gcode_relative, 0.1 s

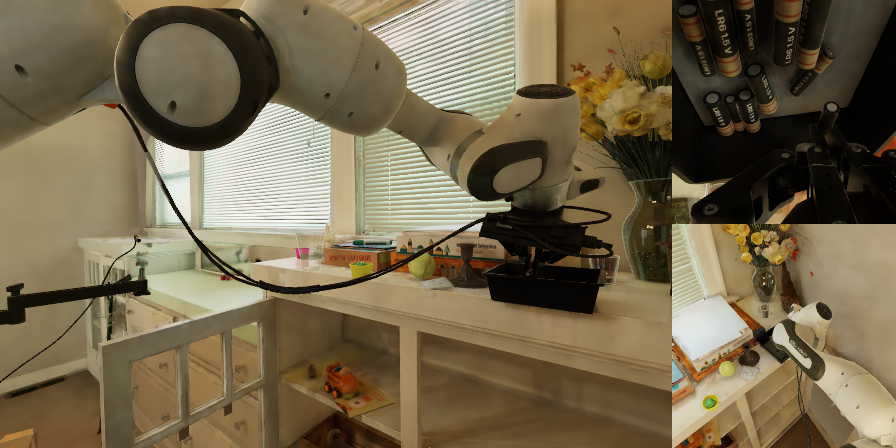R 886 -191 53, 57 26 -78, -22 96 17, 9. Camera 197 -453 164, 62 78 -3, 78 -62 -2

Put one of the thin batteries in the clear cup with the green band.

G91 G1 X-10.8 Y20.0 Z10.1 A-2.6 B3.7 C0.6 S0.0
